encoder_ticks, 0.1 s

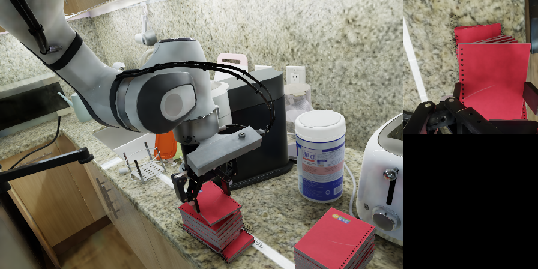R joints -7 23 14 -127 -10 149 -69, 544 68 110, -1 0 -100, -99 14 1, 76. Camera 302 -333 498, 48 76 -43, 77 -60 -20
1963,2315,2205,604,1932,3743,1261,76

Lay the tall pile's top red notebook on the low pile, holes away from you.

1957,2314,2220,587,1915,3761,1189,36
